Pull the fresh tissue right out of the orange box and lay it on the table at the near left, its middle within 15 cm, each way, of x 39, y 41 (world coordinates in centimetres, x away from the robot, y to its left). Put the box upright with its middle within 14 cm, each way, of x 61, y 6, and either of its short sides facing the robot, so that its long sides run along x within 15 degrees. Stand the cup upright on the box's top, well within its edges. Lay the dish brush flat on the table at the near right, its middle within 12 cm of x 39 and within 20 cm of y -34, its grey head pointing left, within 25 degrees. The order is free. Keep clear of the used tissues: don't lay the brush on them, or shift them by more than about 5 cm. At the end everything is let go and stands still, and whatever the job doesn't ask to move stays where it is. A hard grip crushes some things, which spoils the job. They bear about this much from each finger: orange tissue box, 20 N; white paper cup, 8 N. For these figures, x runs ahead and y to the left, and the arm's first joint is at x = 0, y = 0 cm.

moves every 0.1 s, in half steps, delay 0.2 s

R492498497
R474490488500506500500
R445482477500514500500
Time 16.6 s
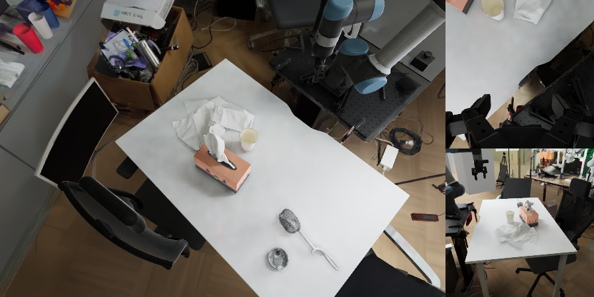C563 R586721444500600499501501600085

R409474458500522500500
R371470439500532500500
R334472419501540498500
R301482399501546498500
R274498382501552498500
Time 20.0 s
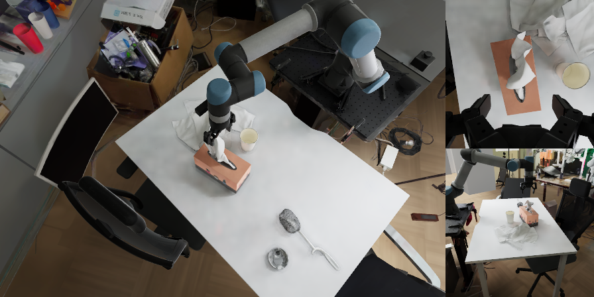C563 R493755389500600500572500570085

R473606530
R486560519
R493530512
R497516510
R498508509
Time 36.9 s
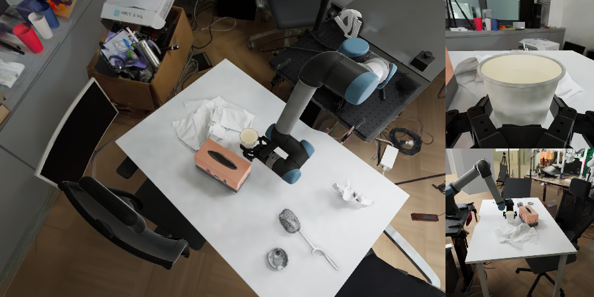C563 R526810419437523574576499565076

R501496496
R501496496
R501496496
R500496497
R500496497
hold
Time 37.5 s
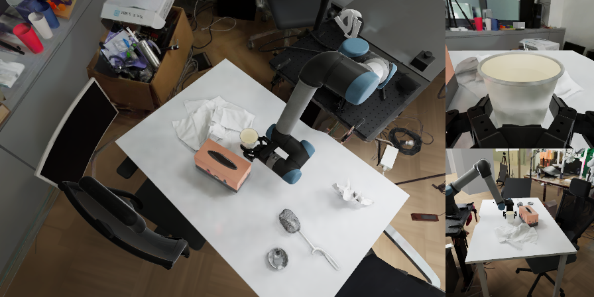C563 R526810418437523574576499565076

R495474496
R490416493
R489338492
R494274495
R502246504
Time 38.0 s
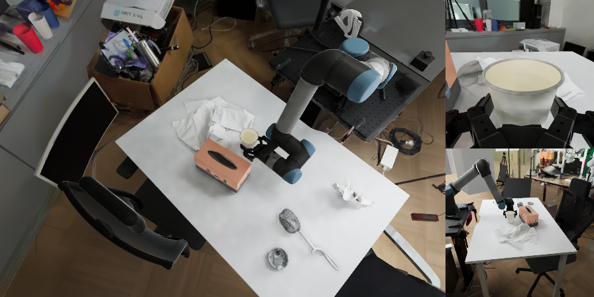C563 R525804417436523574576500565076

R507298508
R510340513
R509402512
R508444509
R505472506
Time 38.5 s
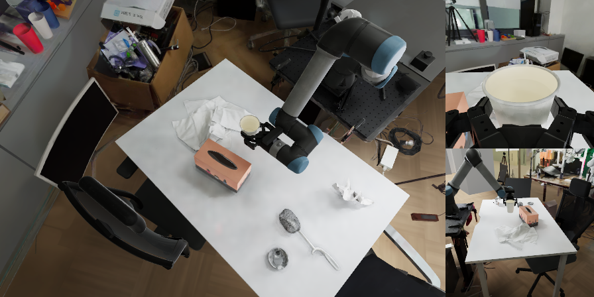C563 R525773417436523574576500565076

R504488505
R502496504
R502500504
R502502504
R500504503
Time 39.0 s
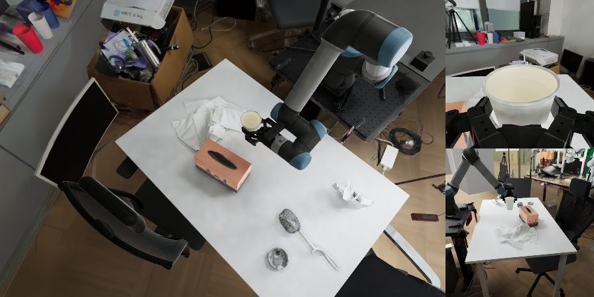C563 R526769418436523574576500565076

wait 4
R492502491
R468502469
R436504435
R401504399499502502500
R374506371
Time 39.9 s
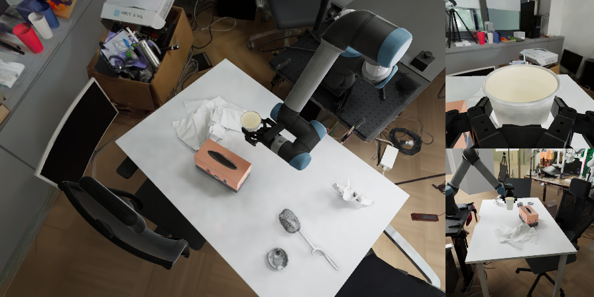C563 R524769416437523574576499565076

R357506354
R355506353500504500500
R365506363
R385506383
R414504411
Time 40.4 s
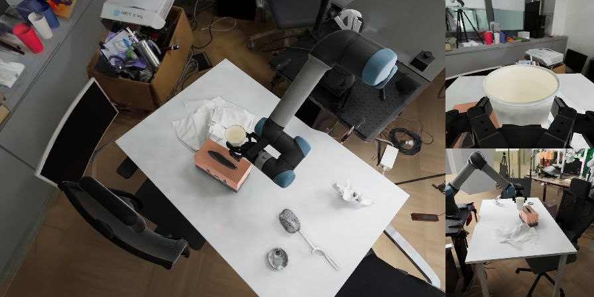C563 R504770396437523574576500564076

R444504441
R468502466
R483502482
R492502491
R496502495
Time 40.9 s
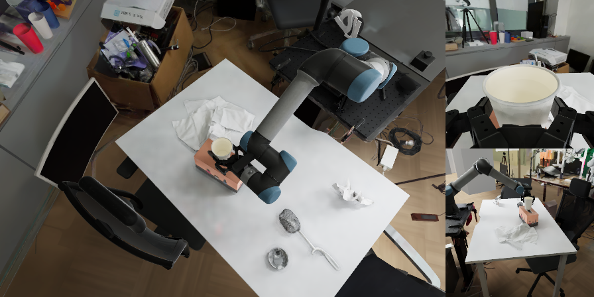C563 R494771386438523575577499564076

hold
hold
hold
hold
hold
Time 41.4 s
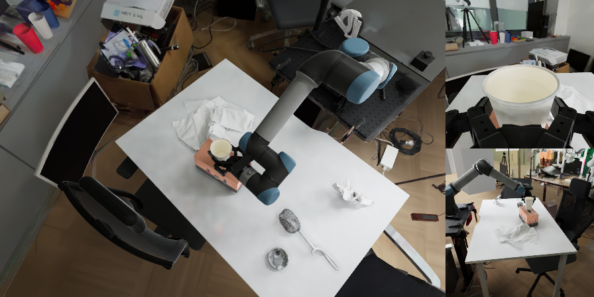C563 R494771385438523575577499564076

hold
R502506501
R502514501
R500518500
R502524501
R502524501
R502524501
R502522501
R502520501
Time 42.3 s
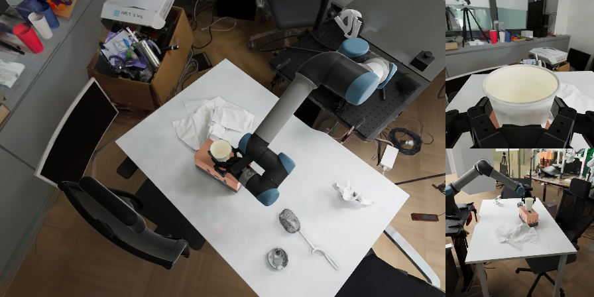C563 R493773385438523575577500564076

R502520501
R502518501
R502518501
R502516501
R502514501
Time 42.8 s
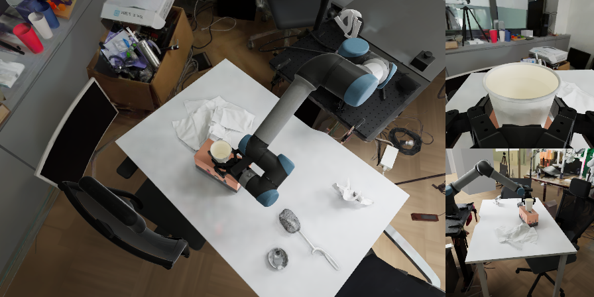C563 R493776385438523575577500564076

R502512501
R502510501500500500509
R502510501500500500509
R502510501500500500509
R502510501500500500509
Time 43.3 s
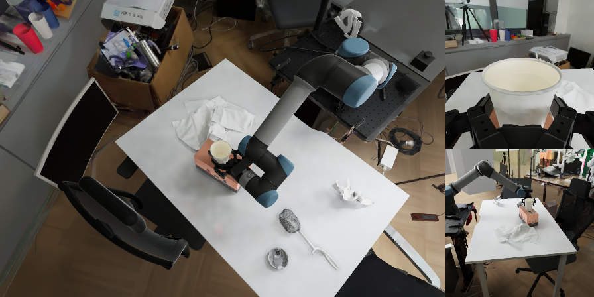C563 R493777385438523575577500564076

R502510501
R502510501
R502510501
R502510501
R502510501
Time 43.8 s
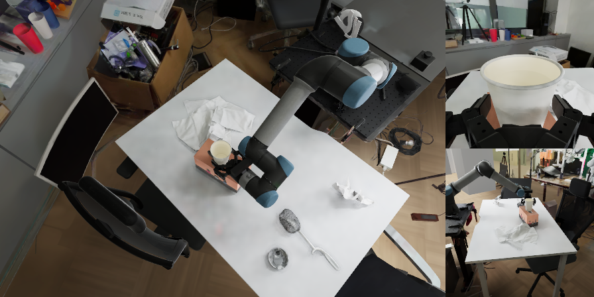C563 R493779385438523575577500564085

R502508501
R502506501
R502504501
R502504501
hold
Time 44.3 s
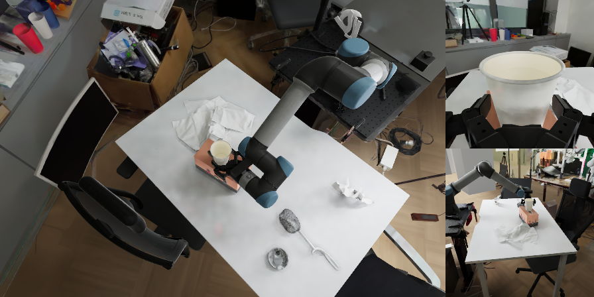C563 R493780385438523575577500564085

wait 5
R506488492497500498500
R523460472486502489500
R550420443472504481500
R580374415457506471500
R606342394447506463500
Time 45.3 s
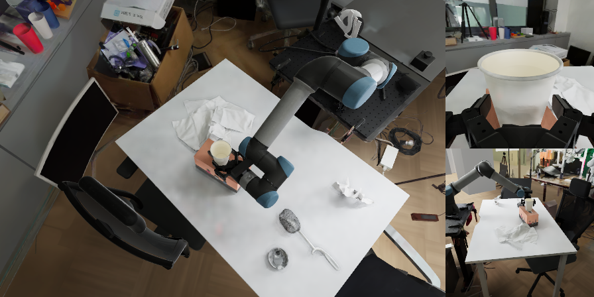C563 R495779384439527575577499563085

R620334392446504462500
R608354408455502467500
R578392436468500476500
R550428460480500487500
R527454477488498493500
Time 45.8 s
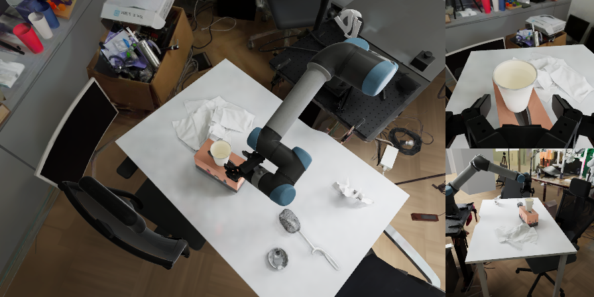C563 R510759370449554567579500561085

R513470490494498498500
R505478494
R502482497
R501488498
R501492498
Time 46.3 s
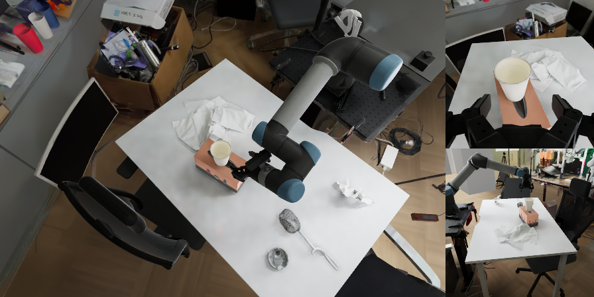C563 R514755367450559564579501561085

R498496499
hold
hold
hold
R495504506498502496500
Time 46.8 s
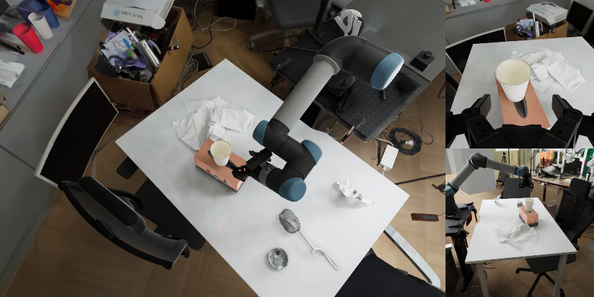C563 R514753367449559563579501562085

R483510522494506491500
R467518545488510479500
R445526571479516467500
R427530595469518455500
R411530610459520447500
R399526622447520443500
R391518626439518442500
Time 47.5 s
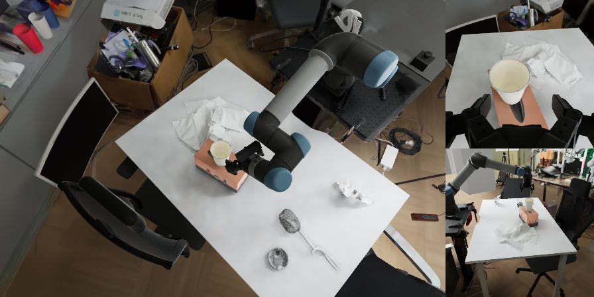C563 R507757376464571560582494557085

R385506624431514446500
R383494620426510452500
R383480610423506463500
R388468601426502472500
R398460591432500482500
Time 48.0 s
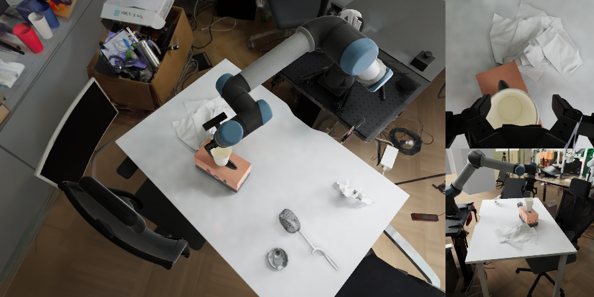C563 R491759394492594534584488553085

R416460577442498487500
R436468560458498493500
R459478539472498497500
R477488525484500498500
R489494514491500498500
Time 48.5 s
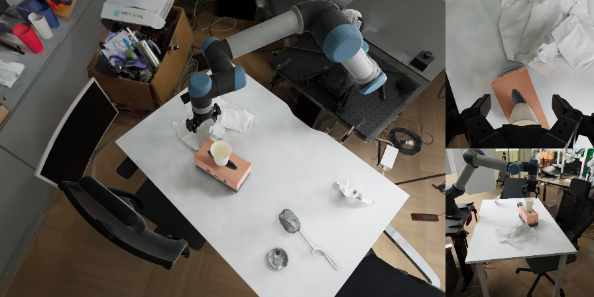C563 R477754405500600504583498555085

R496498509
R498500506
R499502504
R499502504
R500502503
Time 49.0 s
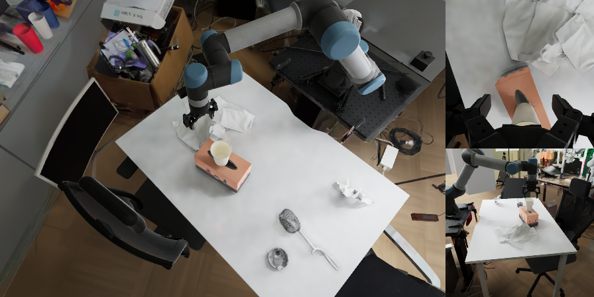C563 R476753407500600500583500556085

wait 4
R498522499
R494578498
R491648498
R493710500
R499738502
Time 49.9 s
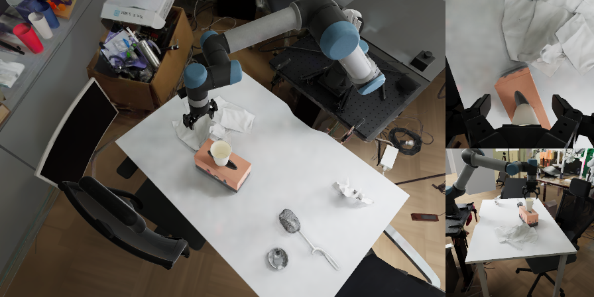C563 R475757407500600500583500555085

R505712504
R506656505
R506598505
R503556502
R502532501
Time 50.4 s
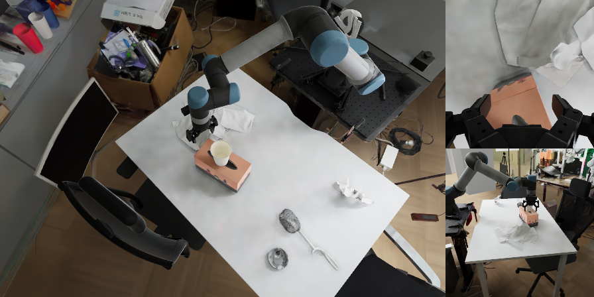C563 R475786407500600500583500555085

R502520501
R500514500
R500510500
R500506500
hold
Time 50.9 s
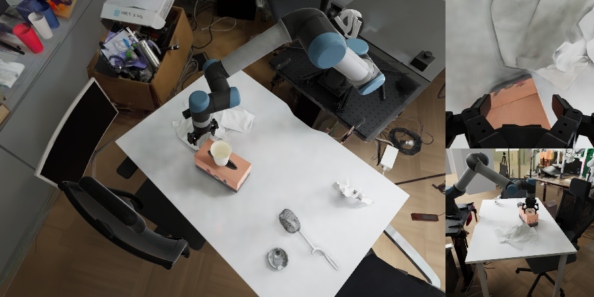C563 R476789407500600500583500555085

hold
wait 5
R500510500
R500522500
R500532500
R500542500
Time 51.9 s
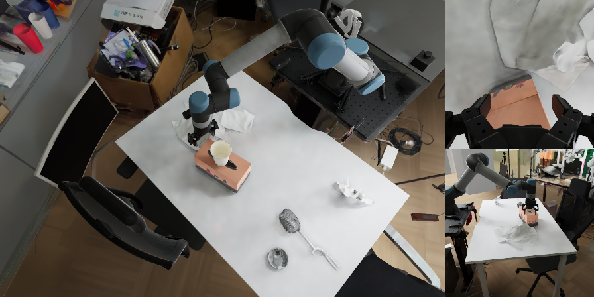C563 R476790407500600500583500555085

R500548500
R500552500
R500554500
R502544501
R504536488
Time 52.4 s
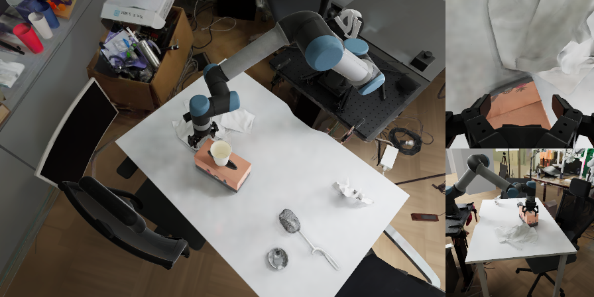C563 R475796407500600500583500556085

R507526478
R507520473
R502514464500494500500
R495508459500488500500
R489504454500482500500
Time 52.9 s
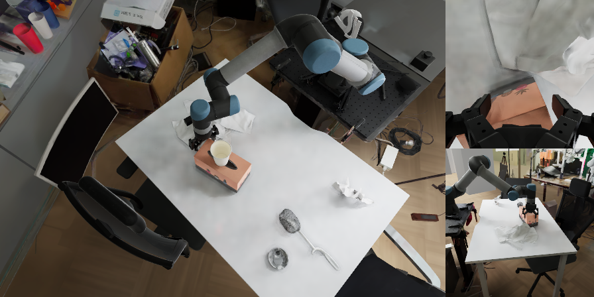C563 R476801405501600500583500556085

R487502450500480500500
R485502449500478500500
R488502456500480500500
R491502456500480500500
R491502456500478500500
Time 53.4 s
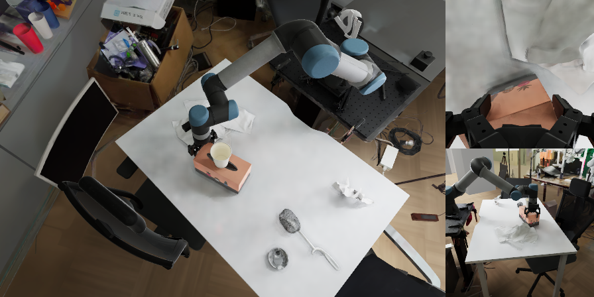C563 R474801399501600500578500563085

R491500451500476500500
R491500448500476500500
R491500448500476500500
R493502455500480500500
R493502455500478500500
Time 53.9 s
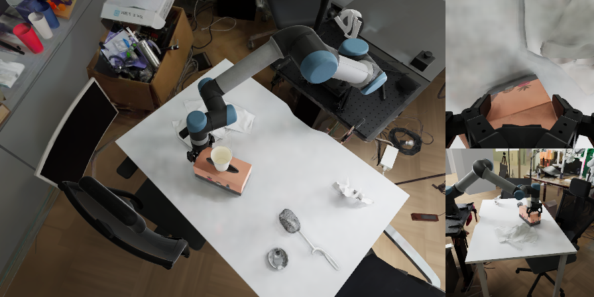C563 R473801392501600500570500572085

R496502455500478500500
R497502450500478500500
R498502449500476500500
R499502447500476500500
R499502454500478500500
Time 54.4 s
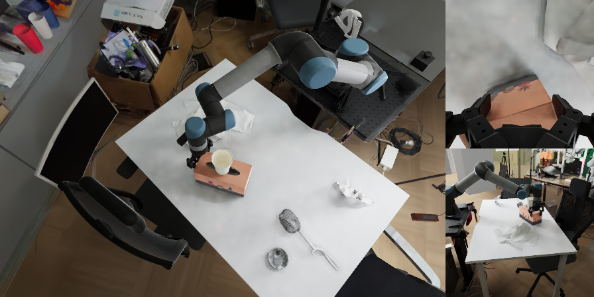C563 R472801386501600500561500579085

R502502454500478500500
R503500452500478500500
R504500451500478500500
R505502449500476500500
R507502448500476500500
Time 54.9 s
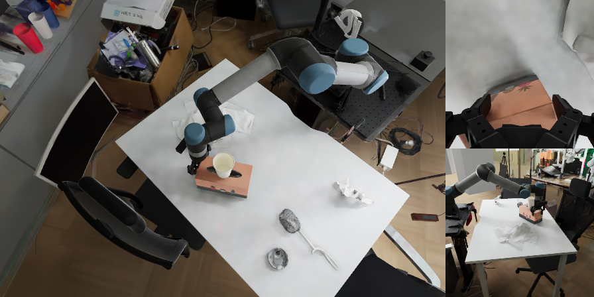C563 R472801379501600500552499586085

R506502452500478500500
R507502450500478500500
R510502450500478500500
R511502448500476500500
R511502448500476500500
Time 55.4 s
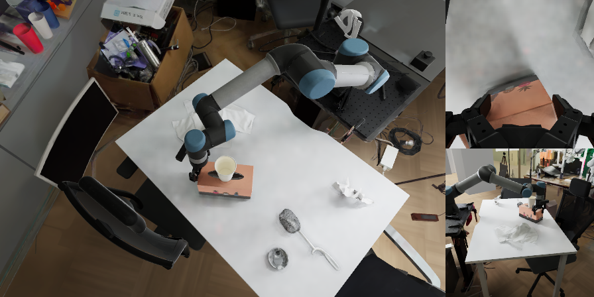C563 R473801372501600500542499591085

R514502448500474500500
R511502456500478500500
R515502456500478500500
R517502458500478500500
R519502454500478500500
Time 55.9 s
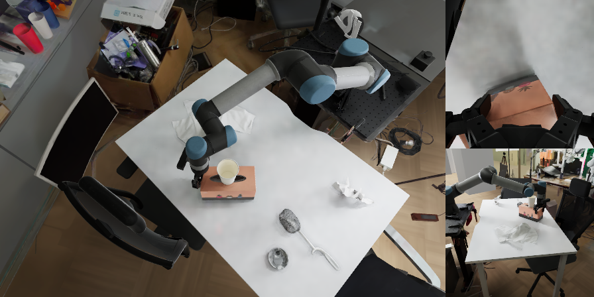C563 R474801366501600500530499595085

R522502454500476500500
R523502452500476500500
R521502458500480500500
R526502462500480500500
R532502467500482500500
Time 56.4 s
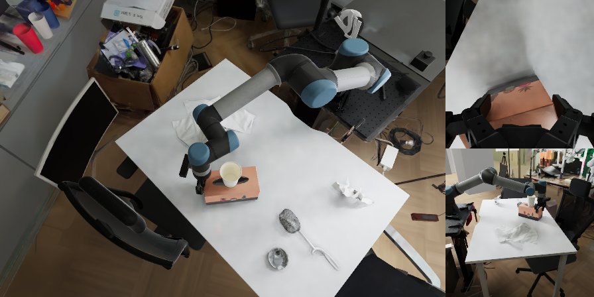C563 R477801359501600500519499598085

R537502470500480500500
R541502471500480500500
R543498472499480502500
R546496472499480502500
R542494474499482502500
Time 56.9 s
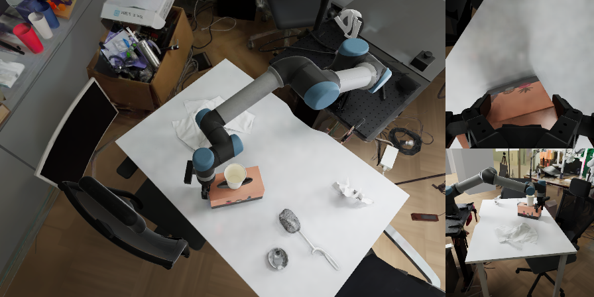C563 R482802355501600501509499600085

R543494479499482502500
R543494482500484500500
R546494485500484500500
R548492486500484500500
R550492487499484502500
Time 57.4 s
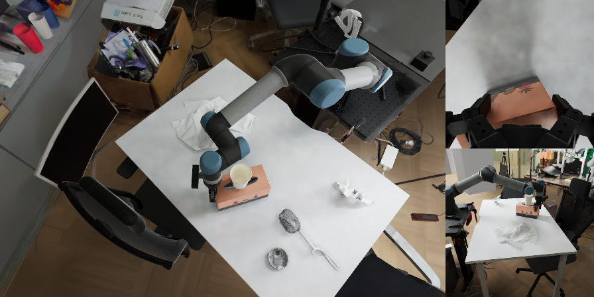C563 R488802352501600501500499600085

R551492488499484502500
R551494488499484502500
R548494489499484502500
R550494490500484500500
R549494491500484500500
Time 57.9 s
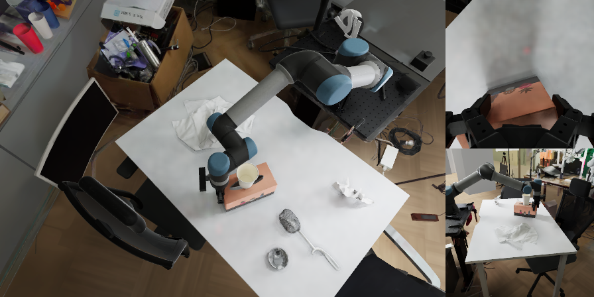C563 R495802351500600501492499600085

R550494493500484500500
R552494494499484502500
R552494494499484502500
R551492495499484502500
R551492495499484502500
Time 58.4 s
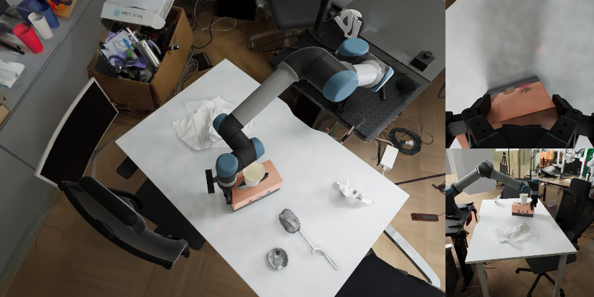C563 R502802350501600501484499599085

R548492496500484500500
R545494496500484500500
R544494498500486500500
R541494498500488500500
R536494499499488502500
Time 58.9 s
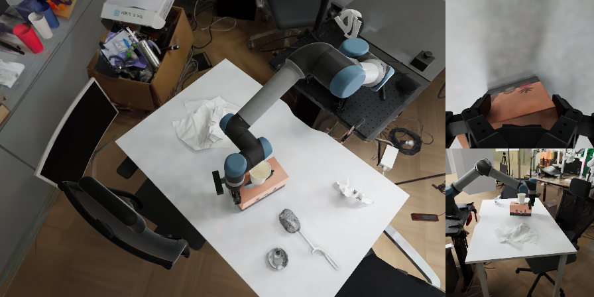C563 R509802350501600501476499597085

R533494499499490502500
R530494500499490502500
R528494499499492502500
R526494499500492500500
R523494499500492500500
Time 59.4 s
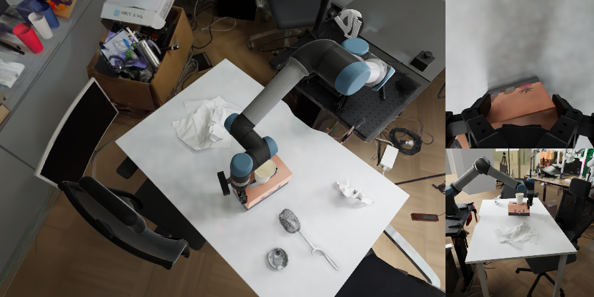C563 R514802350500600501471499596085

R521494498500494500500
R518494499499494502500
R517494498
R516494499499496502500
R514494498
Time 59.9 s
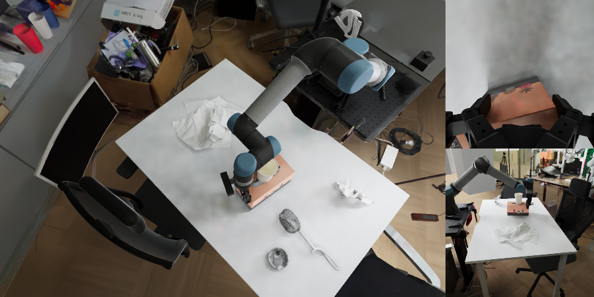C563 R517802351500600501468499595085

R514494498500496500500
R512494497
R511494498
R511494498500496500500
R511494498
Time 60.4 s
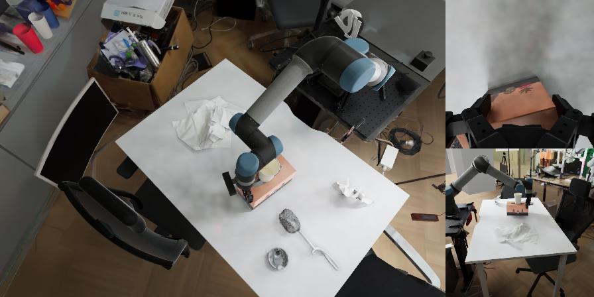C563 R519802351500600501466499594085

R511494498
R511494498499496502500
R511494498
R511494498
R511496498499496502500
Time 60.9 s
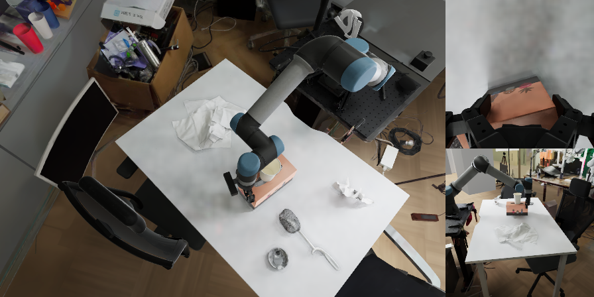C563 R520802351501600501465499594085

R510496497
R507496498
R505494496
R504494498
R502494497
